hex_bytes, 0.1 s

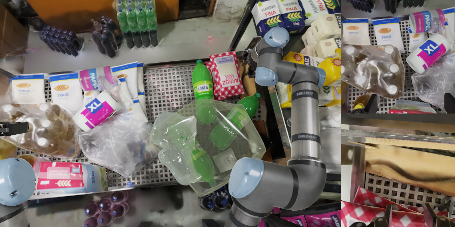R 361 943 511, -2 99 14, 23 14 -96, 47. L -440 588 144, -2 94 34, 100 0 4, 87. Camera 1082, 0 96 29, 100 0 0

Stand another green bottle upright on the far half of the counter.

7FF8A380B8038B773176E8017FF806800800800011
